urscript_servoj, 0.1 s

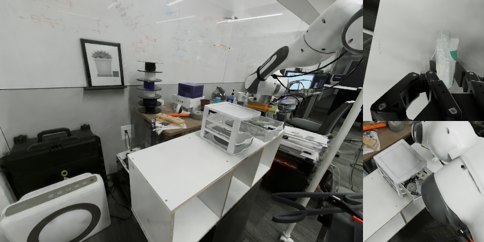R joints 3 47 -35 -93 33 131 24, 617 -299 18, 0 0 -100, 93 36 0, 30. Camera 274 548 363, 71 -59 -38, -61 -79 8
servoj([0.0609, 0.8288, -0.6141, -1.6256, 0.5706, 2.2796, 0.4176])
rq_move(166)

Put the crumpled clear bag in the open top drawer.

servoj([0.1231, 0.7112, -0.6847, -1.6555, 0.5153, 2.1736, 0.4990])
rq_move(255)
